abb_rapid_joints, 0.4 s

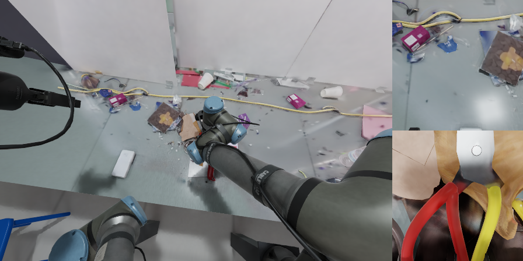R joints -45 -117 -104 -50 91 15, 504 -21 23, 0 -1 -100, 50 -86 0, 24. L joints -46 -53 -109 -85 72 41, 374 407 439, 51 2 -86, -1 -100 -3, 88. Camera 150 0 764, 49 6 -87, 13 -99 0
T_ROB_R: MoveAbsJ [-44.7,-117.4,-103.5,-50.4,91.2,15.1], vmax, fine, tool0;
T_ROB_R: g_MoveTo 24.4;
T_ROB_L: MoveAbsJ [-46.1,-52.8,-109.3,-84.7,71.6,41.2], vmax, fine, tool0;
T_ROB_L: g_MoveTo 87.6;

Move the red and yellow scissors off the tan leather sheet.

T_ROB_R: MoveAbsJ [-44.7,-115.5,-102.7,-53.1,91.2,15.1], vmax, fine, tool0;
T_ROB_R: g_MoveTo 0.0;
